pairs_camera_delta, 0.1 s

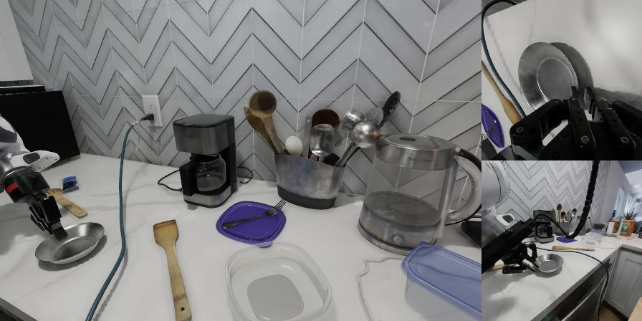R -446 183 580, 55 83 0, -68 45 58, 16. Camera 382, -3 -93 -36

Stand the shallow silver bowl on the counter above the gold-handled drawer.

position x=-13 y=-28 z=-5 rotation rx=+0.2 ry=-0.1 rz=+0.5 grip=+7
